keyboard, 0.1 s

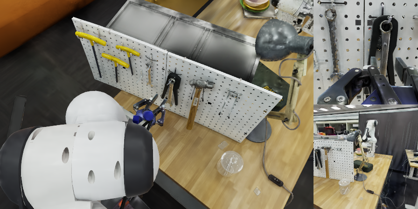R 19 803 459, 55 1 83, 83 0 -55, 34. Camera 1057, 1 88 48, 100 -1 0

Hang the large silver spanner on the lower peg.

> a1
